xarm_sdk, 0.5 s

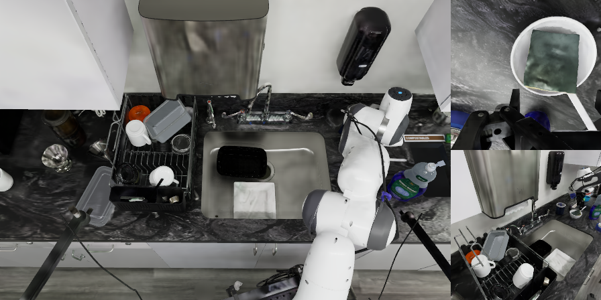R 505 -547 115, -14 -12 -98, 40 -91 5, 82. Camera 95 193 1330, 43 -13 -89, -29 -96 0
arm.set_servo_cartesian([504.6, -546.9, 115.2, 176.9, 10.0, 23.2])
arm.set_gripper_position(791)

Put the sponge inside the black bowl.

arm.set_servo_cartesian([501.0, -551.1, 117.9, 178.0, 12.0, 23.1])
arm.set_gripper_position(795)
